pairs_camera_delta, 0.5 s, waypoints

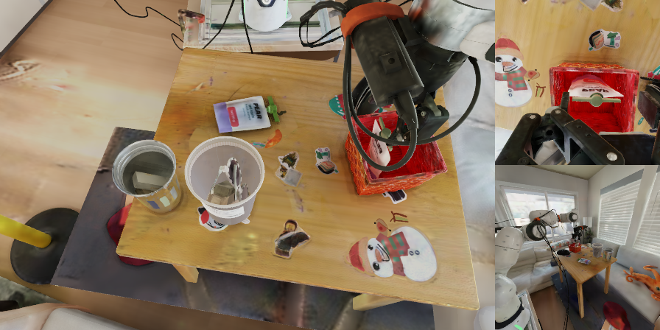R 209 -67 486, -3 49 87, -14 -87 48, 77. Camera 557, -1 -46 -89

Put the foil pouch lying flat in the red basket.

position x=-54 y=-35 z=+54 rotation rx=-0.7 ry=-11.2 rz=+4.6 grip=+1
